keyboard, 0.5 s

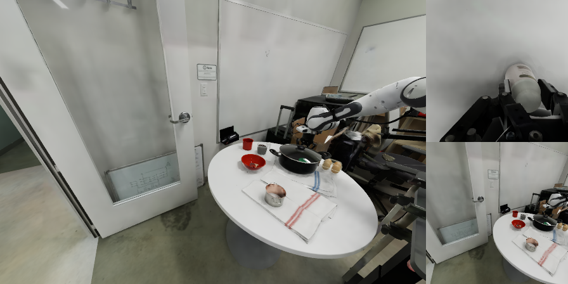R 691 530 893, -1 100 0, 67 0 -74, 37. Camera 577, 0 45 89, 100 -1 0

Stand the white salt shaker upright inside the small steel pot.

> d1 r1 x37
